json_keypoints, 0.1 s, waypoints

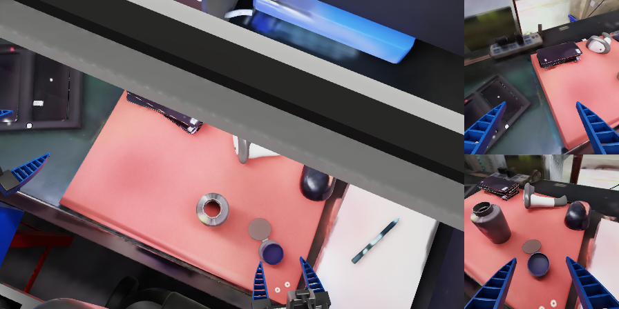R 219 -99 132, 74 46 -49, 49 -87 -7, 72. L 243 409 236, 75 -33 -58, -40 -92 1, 102. Camera 188 -11 1045, 21 9 -97, 39 -92 0
{"right": {"points": [130.4, -153.7, 191.4, 196.3, -58.5, 135.6, 241.7, -138.6, 129.0]}, "left": {"points": [153.3, 448.5, 305.4, 218.9, 353.1, 236.6, 267.3, 465.3, 235.7]}}

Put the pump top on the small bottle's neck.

{"right": {"points": [122.5, -150.1, 185.9, 187.9, -55.0, 129.6, 233.1, -134.0, 122.7]}}
